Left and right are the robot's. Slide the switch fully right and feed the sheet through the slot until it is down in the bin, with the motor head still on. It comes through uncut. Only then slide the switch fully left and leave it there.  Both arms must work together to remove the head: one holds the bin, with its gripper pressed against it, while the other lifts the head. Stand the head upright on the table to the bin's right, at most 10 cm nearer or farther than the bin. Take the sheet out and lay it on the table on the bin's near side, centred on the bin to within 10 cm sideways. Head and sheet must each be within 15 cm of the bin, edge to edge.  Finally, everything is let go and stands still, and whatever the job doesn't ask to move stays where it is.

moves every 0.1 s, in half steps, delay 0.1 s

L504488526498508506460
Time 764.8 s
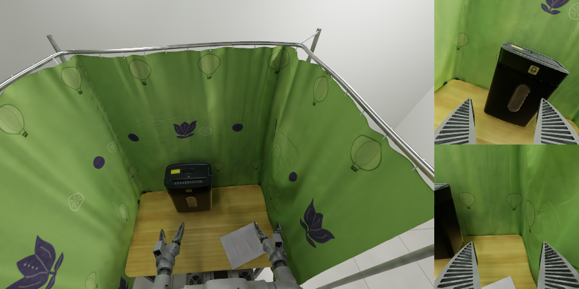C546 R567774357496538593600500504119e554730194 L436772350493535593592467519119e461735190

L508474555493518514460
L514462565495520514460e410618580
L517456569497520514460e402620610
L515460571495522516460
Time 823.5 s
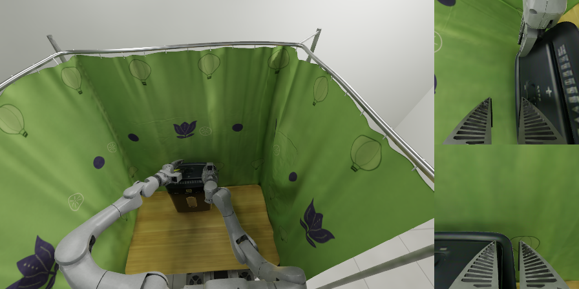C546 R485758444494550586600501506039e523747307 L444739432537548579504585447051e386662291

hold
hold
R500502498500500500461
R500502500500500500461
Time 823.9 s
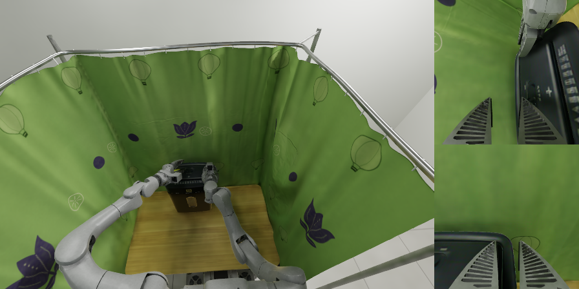C546 R485758444494550586600501507019e523748307 L444739432537548579504585447051e386662291

R500502500500500500482
R502502500500500500482
R502502500500500500482
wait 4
R500494498512500501490
R500488498522500502490
R502486496526500502490
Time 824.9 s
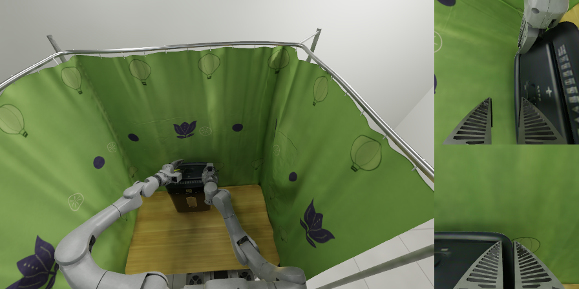C546 R485756444494544590600501507019e526752304 L444739432537548579504585447051e386662291

R502486496528500502490
R502484494528500502490
R502484494526500502490 Le508484505
R502484494526500502490 Le510482505
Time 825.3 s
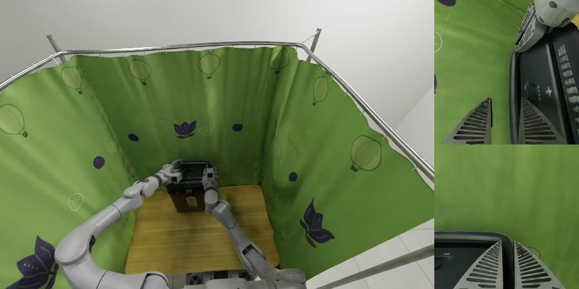C546 R485753443493526596600501507018e535761297 L444740432537549579504584446051e386661291

R503484492528500502490 L502490504
R503484492528500502490e525526460
R503484490528500502490e519520461 L498506498
R501486488528500504490 L507516517
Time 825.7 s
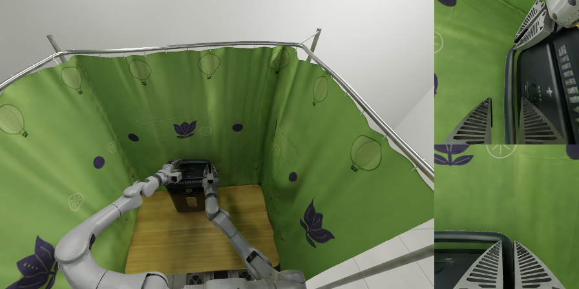C546 R485750441493507599600500507018e541766291 L444739433537548579504585447051e388660293

R501486488528500504490 L516524537
R500492494516500501490 L521536544
L521544544
L514532525
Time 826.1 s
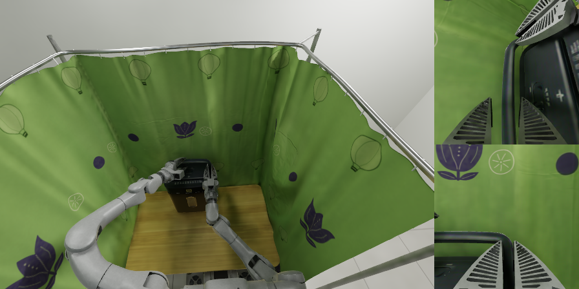C546 R485748440493495600600501507018e544768288 L447743441537547580504585447051e392659301

L513530521
L514522527
L514524527
L509518515
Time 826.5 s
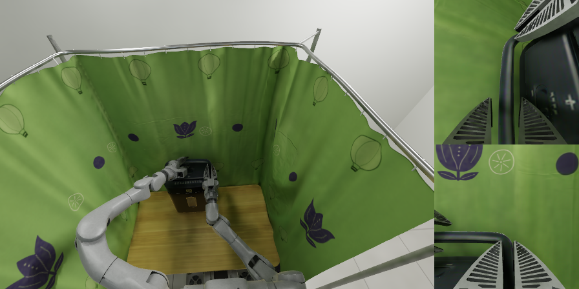C546 R485748440493495600600501507018e544768288 L450747446537548579504585447051e396661307

Re491500491 L507514513
Re491500491 L507512515
L507512515
L507510511
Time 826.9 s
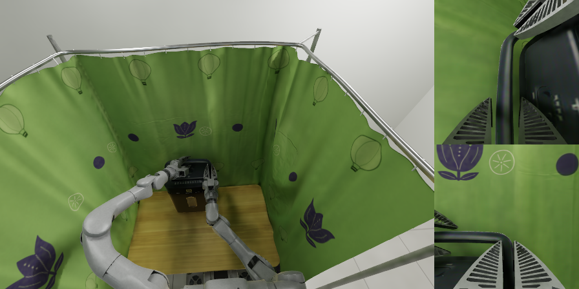C546 R485748440493495600600501507018e543768287 L451749449537548579504585447051e398662311

L507508511
L505506510
L503506508
L505506508
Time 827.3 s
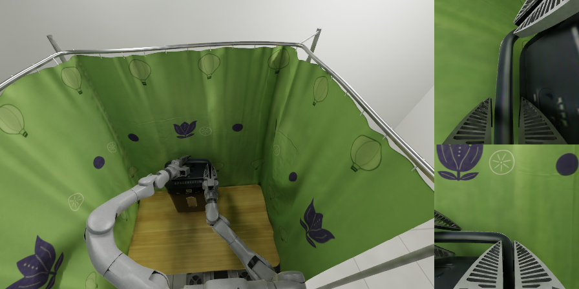C546 R485748440493495600600501507018e543768287 L452750451537548579504584447051e400663313

L505506508
L504504504
hold
hold
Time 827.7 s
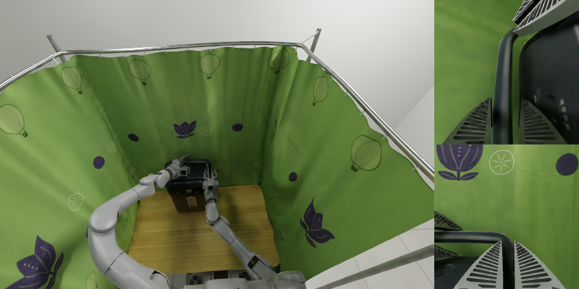C546 R485748440493495600600501507018e543768287 L452751451537548579504584447051e401663314

hold
L500498500502500500495
L500500500500500500495
L500500500500500500494
L500500500500500500494
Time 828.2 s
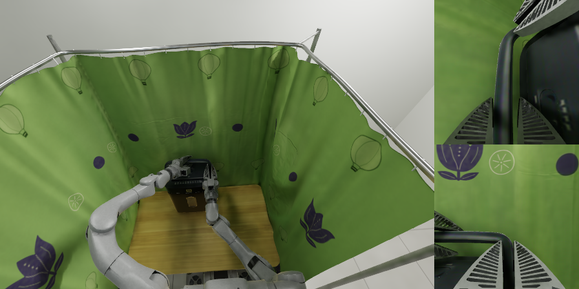C546 R485748440493495600600501507018e543768287 L452751452537548579504585447045e401663314

L500500500500500500494
L500502498500500500494
L500504498500500500494
L500504498500500502494
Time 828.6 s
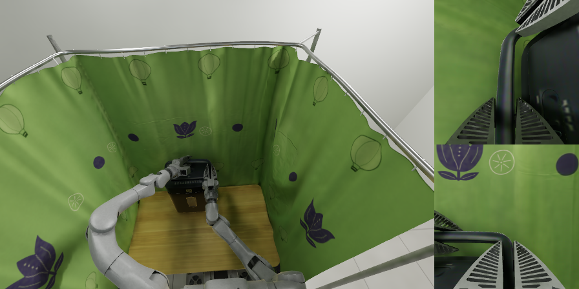C546 R485748440493495600600501507018e543768287 L452750452537547580504585448037e401663314

L500504498498500502495
L500506496498500500495
L500504496500500500507
L500504498
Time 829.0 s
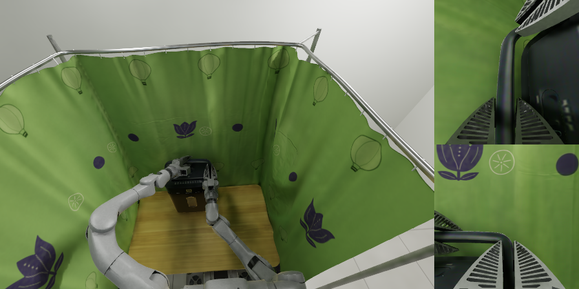C546 R485748440493495600600501507018e543768287 L452750452537547580504585448037e401663314

L500506498
L500506498
L500506498
L500504498
L500504498
L500506498
R500500500500500500523 L500506498
R500500500500500500523 L500504498
R500500500500500500520 L500504498
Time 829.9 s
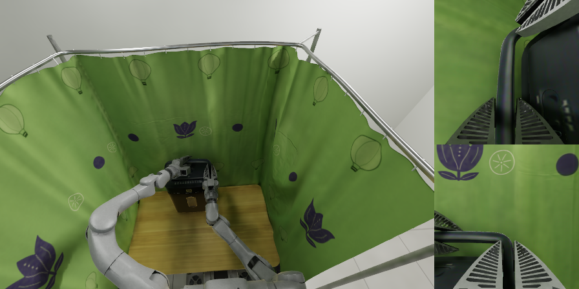C546 R485748440493495600600501507037e543768287 L452750452537547580504585448037e401663314

L500504498
L500504498
L500504498
L500504498
R506494470 L500504498
R512488441 L500504498
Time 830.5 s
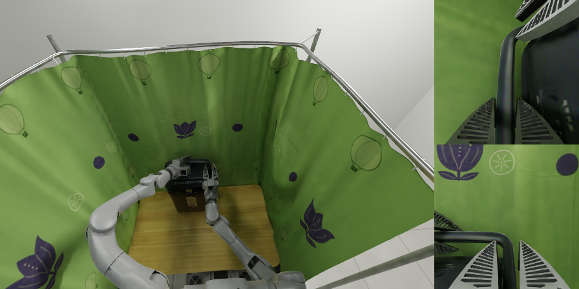C546 R486747438493494600600501507039e544768285 L452750452537547580504585448037e401663314

R511494427498498498500 L500504498
R505506426492494497500 L500504498
R499516424488490497500 L500504498
R493520423488488497500 L500504498
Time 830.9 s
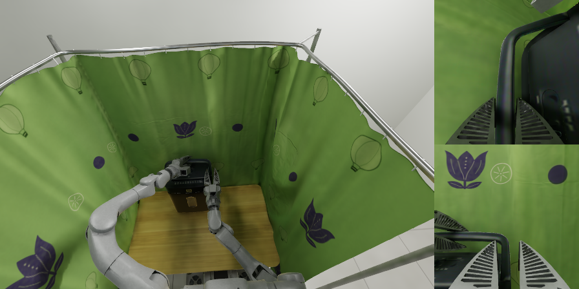C546 R488745424490498599599501510039e548771276 L452750452537547580504585448037e401663314

R489524423486486495500e520508439 L500504498
R487526423484486495500e518506439 L500504498
R493524425484486497500 L500504498
R487532429486486497500 L500504498
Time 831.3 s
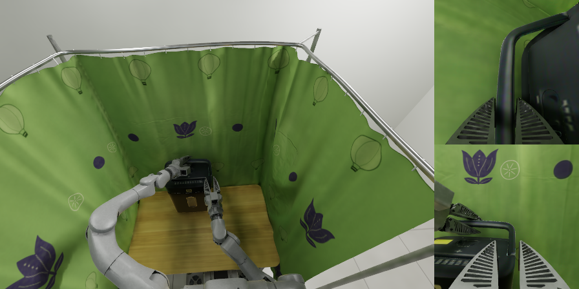C546 R486748410480507598598500520039e553773266 L452750452537547580504585448037e401663314

R483540431486488495500 L500504498
R477542432484486495500 L500504498
R469552448484488497500 L501494492504500500500
R465562461486492497500 L501484488510500501500
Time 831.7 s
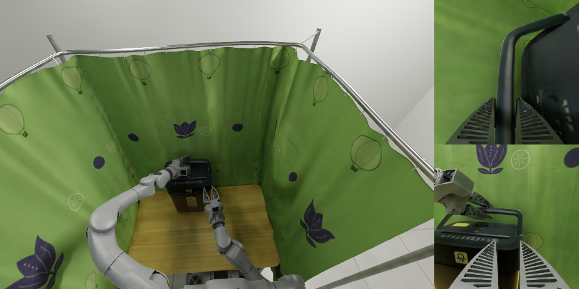C546 R482757397473518595596499528039e555773259 L452750451537546581504586450037e400663313

R460566467486492497500 L501480486512500501500
R459568477488494497500 L501476486512500503500
R459568487490496495500 L501474486514500503500
R459566491490498497500e475496490 L499470488514500501500
